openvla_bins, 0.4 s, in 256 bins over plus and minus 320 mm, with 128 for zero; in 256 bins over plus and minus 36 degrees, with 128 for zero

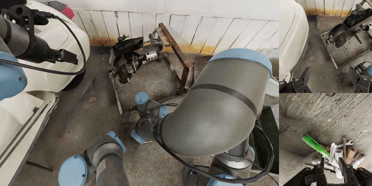R 62 240 860, 16 68 71, 91 -39 16, 37. L -287 -123 460, 8 1 100, 99 7 -8, 88. Camera 939, -5 -50 -87

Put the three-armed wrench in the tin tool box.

128 129 129 128 128 128 106 128 128 128 128 128 128 255
